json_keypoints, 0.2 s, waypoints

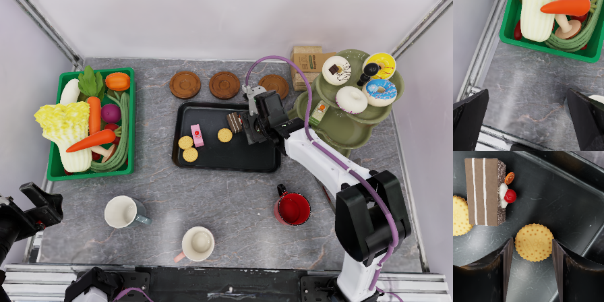R 462 -89 23, 51 25 -82, 42 -91 -1, 46. L 195 420 222, 73 28 -62, 35 -94 0, 92. Camera 150 2 766, 31 0 -95, 2 -100 0
{"right": {"points": [400.3, -118.3, 121.6, 448.0, -58.9, 23.1, 475.8, -118.8, 22.6]}, "left": {"points": [106.8, 386.3, 296.6, 214.6, 367.4, 222.0, 174.9, 472.3, 222.4]}}

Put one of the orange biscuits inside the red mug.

{"right": {"points": [388.6, -124.9, 145.7, 438.9, -70.7, 47.4, 461.9, -120.1, 47.1]}, "left": {"points": [106.9, 386.2, 296.7, 214.7, 367.4, 222.0, 175.0, 472.3, 222.5]}}
